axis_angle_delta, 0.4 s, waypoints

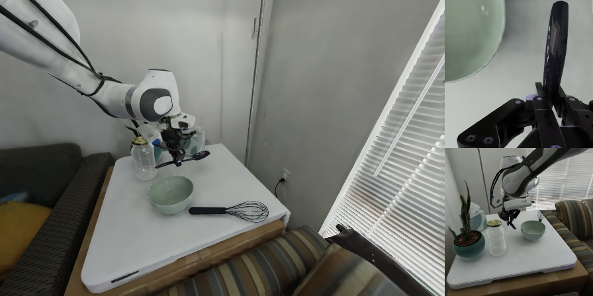R 774 128 90, 11 1 -99, 30 95 5, 15. Camera 403 -304 439, 77 46 -45, 53 -85 5

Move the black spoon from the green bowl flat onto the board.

position: -0.5 1.4 -3.7; rotation: -0.18 -0.13 0.98 16.2; gripper: 0.0
